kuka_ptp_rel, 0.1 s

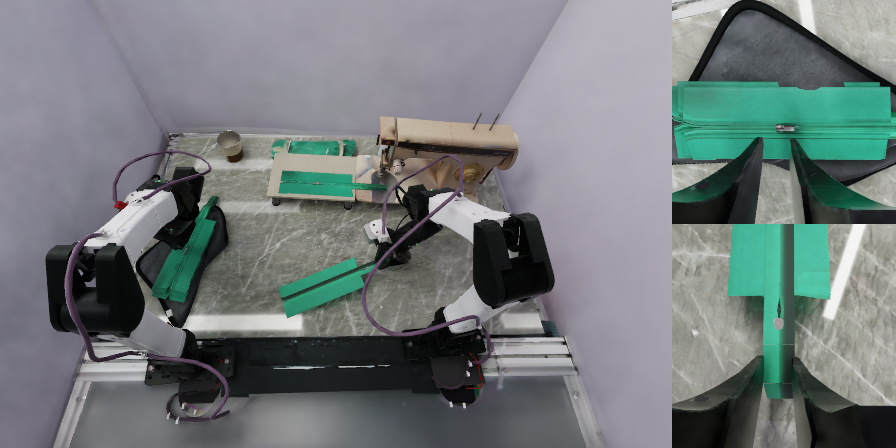R joints 8 91 50 -59 -50 -100, 206 -170 74, -20 75 -63, 97 24 -2, 24. L joints -6 92 64 -59 -40 -78, 290 353 107, 13 63 -77, 96 -27 -6, 24. Camera -134 -8 861, 51 -7 -86, -9 -100 2

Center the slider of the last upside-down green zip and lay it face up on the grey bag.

R: PTP_REL {A1 2.30, A2 -1.80, A3 2.35, A4 -2.03, A5 1.46, A6 5.49}
R: GRIP(0.0)
